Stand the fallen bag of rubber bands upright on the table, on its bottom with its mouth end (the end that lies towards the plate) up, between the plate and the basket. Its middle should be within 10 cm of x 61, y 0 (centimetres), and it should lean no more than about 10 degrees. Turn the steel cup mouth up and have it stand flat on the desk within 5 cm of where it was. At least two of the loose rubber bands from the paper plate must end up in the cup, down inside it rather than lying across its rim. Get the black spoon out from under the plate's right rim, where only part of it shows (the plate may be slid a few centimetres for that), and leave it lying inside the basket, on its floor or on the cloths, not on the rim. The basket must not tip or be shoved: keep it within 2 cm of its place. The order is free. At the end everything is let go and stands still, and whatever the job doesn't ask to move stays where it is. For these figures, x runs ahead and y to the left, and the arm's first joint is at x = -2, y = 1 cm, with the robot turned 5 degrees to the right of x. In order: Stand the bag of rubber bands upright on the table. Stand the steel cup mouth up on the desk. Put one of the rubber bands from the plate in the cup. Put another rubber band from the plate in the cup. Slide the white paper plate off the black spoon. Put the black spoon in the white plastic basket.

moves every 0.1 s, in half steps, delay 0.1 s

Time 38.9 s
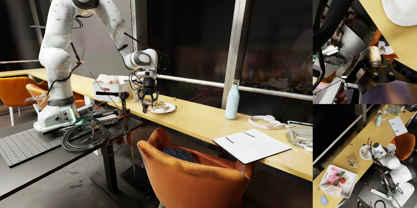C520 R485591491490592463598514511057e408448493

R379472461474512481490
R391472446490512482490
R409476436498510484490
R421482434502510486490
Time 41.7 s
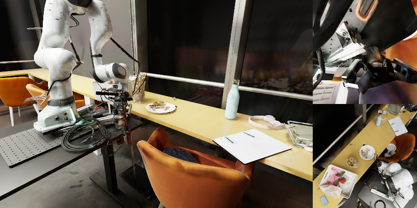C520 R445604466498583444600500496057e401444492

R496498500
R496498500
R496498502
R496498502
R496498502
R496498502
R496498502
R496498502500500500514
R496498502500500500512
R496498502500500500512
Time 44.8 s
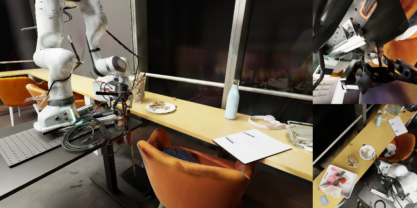C520 R446594469498582443600506504069e393439482

R551466553505410562500
R563482555504400568494
R569494552502394570494
R573504546498392572493
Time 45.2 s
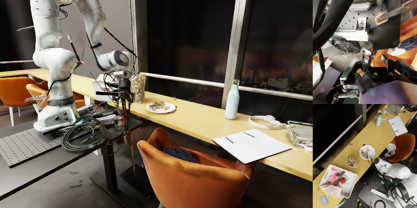C520 R451588478498584446583532547065e390437479

R575510542496390572500
R575514540496390572500
R575516538496390572500
R575516536496392572495
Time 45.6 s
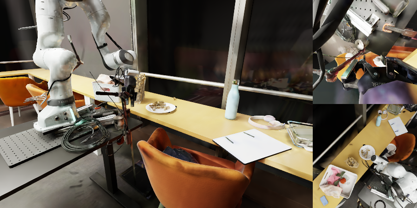C520 R459587486498585447531551580061e393440486

R577516534496392572495
R577516536502392572494
R577516538506392570500
R579518540512390568500
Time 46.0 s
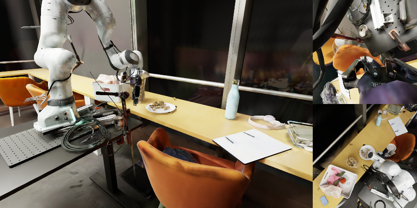C520 R468588493499585447466550580055e398443492

R579518542515390566500
R583520548521388562494
R589524554525386557494
R599528566531400543491
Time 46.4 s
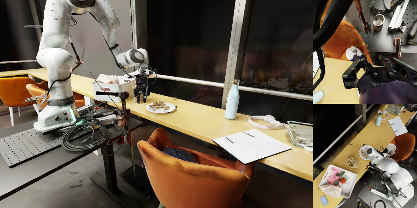C520 R477587500498588453416524549050e402445493

R608530574537416533500
R620534583542444517492
R632536591546466507500
R634548595544482501493
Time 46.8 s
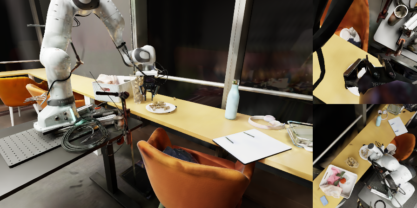C520 R489587511498596471401503516041e408448493

R634558595544490499500
R622578593538492497495
R614592587534494497500
R594594570522496498500
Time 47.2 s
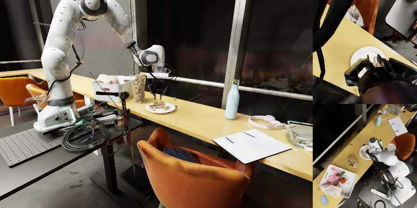C520 R504591526499600492401500512035e417454494

R579590554514496498500
R563576539508496496500
R551562529506496496500e543560525
R540548517504496496500e530546519
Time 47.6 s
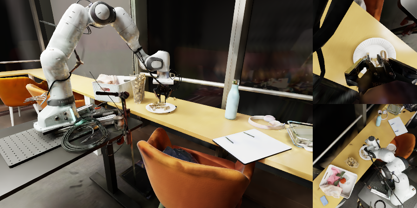C520 R512599534498600499401499512034e425463496

R534540509
R530534503
R526532499
R524532497
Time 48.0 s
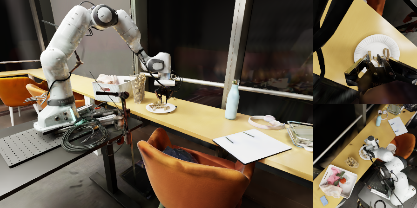C520 R513601536499600500401499512034e427465498

R522530496
R522530496
R520528496
R514522498
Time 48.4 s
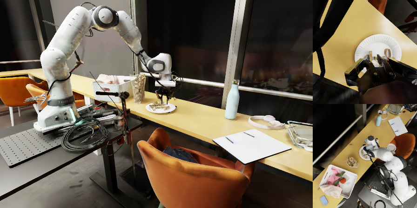C520 R515603536499600500401499511034e428467498

R508512500
hold
R500494502
R498492500
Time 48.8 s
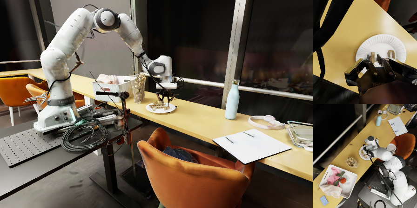C520 R517606536500600500401500510034e430469499

R496494498
R494494496
R494496496
R494496498
R494496498
R494496498
R494496498
R494498498
R494502498
R496508498500502502500
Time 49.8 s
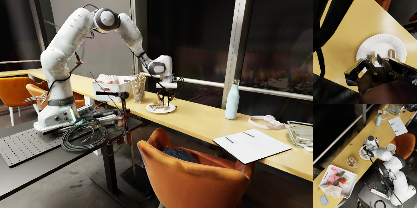C520 R517605536501600500400501510034e430469499

R500512498
R502518500
R504524500
R504532500
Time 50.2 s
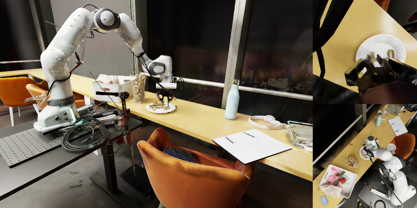C520 R517606536500600500401500510034e430469499

R504538500
R504538500
R504536500
R506530500
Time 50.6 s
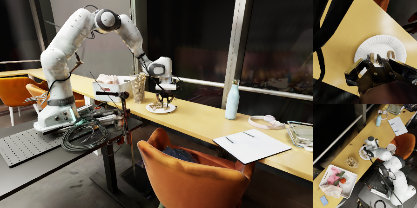C520 R515608535499600500401499511034e430470499

R504524502
R504520502
R504518502
R506518502
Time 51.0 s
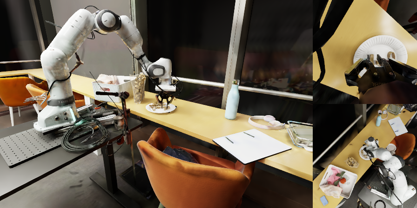C520 R515610535499600499401499511034e431471500

R506516502
R506516504
R506516504
R508514504
R506514504
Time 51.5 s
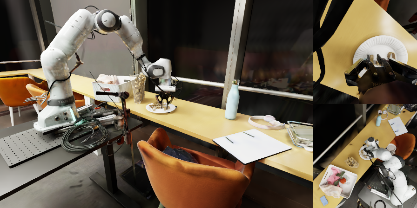C520 R515611535499600499401499511034e431471500

R506512504
R504506504
R504502504
R506498504
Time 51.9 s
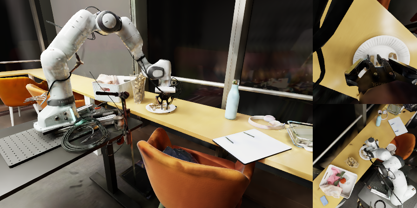C520 R515612535500600500401500511034e431472500

R506498502
R504498502
hold
hold
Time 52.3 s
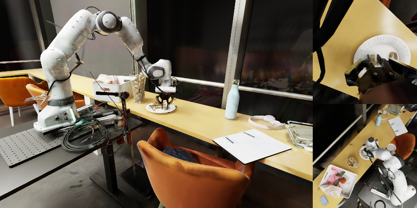C520 R516612535500600500401500511034e431472500

hold
R498500498500502500467
R498500498500502500467
R498500498500502500469
